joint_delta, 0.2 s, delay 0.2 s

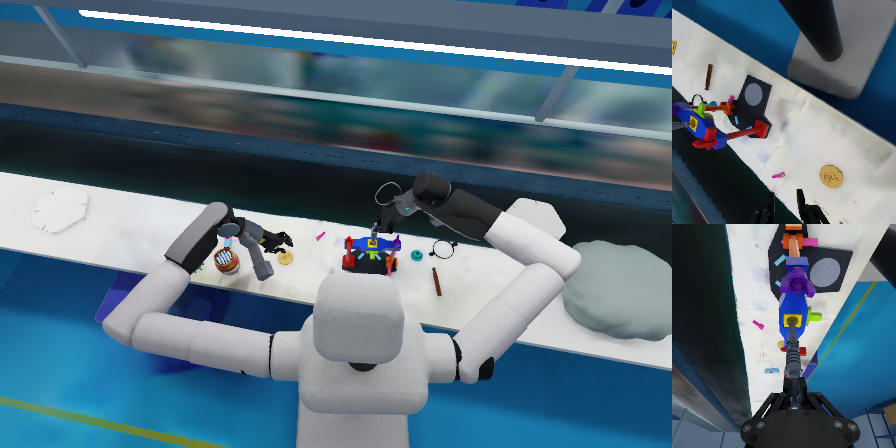R joints 107 48 -101 -100 -127 -44 -58, 407 -56 310, 1 50 -87, -100 2 0, 10. L joints -119 79 126 -108 -3 -42 -55, 364 233 244, 12 -48 -87, -37 79 -49, 27. Camera -113 34 1297, 47 3 -88, 2 -100 -2

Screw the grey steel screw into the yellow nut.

R470501490492495514532490 L500500500500500500500501
